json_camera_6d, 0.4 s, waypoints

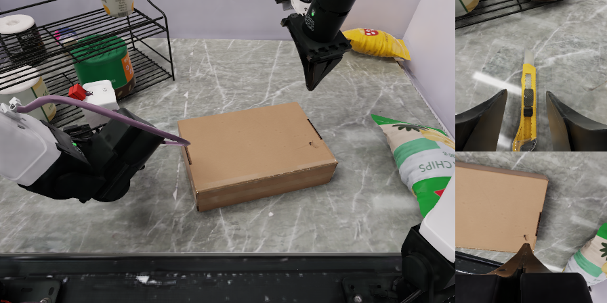R 146 -128 575, -15 46 88, 91 -29 31, 0. L -223 0 606, -36 -39 85, 93 -26 28, 54. Camera 495, 3 -68 -73
{"right": {"position": [0.146, -0.128, 0.575], "rotation": [-0.397, -0.841, 0.368, 0.905, -0.294, 0.306], "gripper": 0.000}, "left": {"position": [-0.223, 0.000, 0.606], "rotation": [-0.108, -0.885, -0.454, 0.927, -0.255, 0.276], "gripper": 0.054}}

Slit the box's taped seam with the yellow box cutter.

{"right": {"position": [0.146, -0.128, 0.575], "rotation": [-0.397, -0.841, 0.368, 0.905, -0.294, 0.306], "gripper": 0.000}, "left": {"position": [-0.221, 0.020, 0.629], "rotation": [-0.094, -0.894, -0.439, 0.934, -0.232, 0.272], "gripper": 0.055}}
